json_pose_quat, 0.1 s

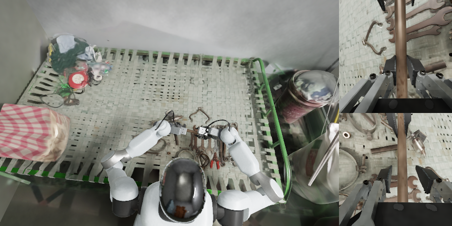R 527 -118 174, 37 58 -72, 93 -16 34, 46. L 545 -29 159, 40 -48 -78, -84 15 -53, 20. Camera -91 39 1403, 52 3 -85, 10 -99 2
{"right": {"position": [0.527, -0.118, 0.174], "rotation": [0.089, -0.670, -0.643, -0.361], "gripper": 0.046}, "left": {"position": [0.545, -0.029, 0.159], "rotation": [0.021, -0.562, 0.757, -0.331], "gripper": 0.020}}

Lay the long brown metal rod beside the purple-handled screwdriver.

{"right": {"position": [0.534, -0.108, 0.159], "rotation": [0.090, -0.670, -0.642, -0.362], "gripper": 0.033}, "left": {"gripper": 0.000}}
